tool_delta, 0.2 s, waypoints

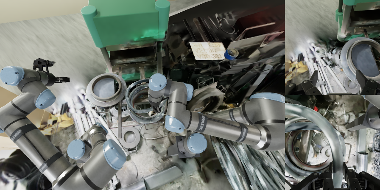R 60 772 304, 1 100 0, 35 -1 -94, 26. L -513 655 440, -3 87 49, 100 1 5, 87. Camera 1090, -2 89 46, 100 2 0

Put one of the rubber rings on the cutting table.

R500500494500500500474
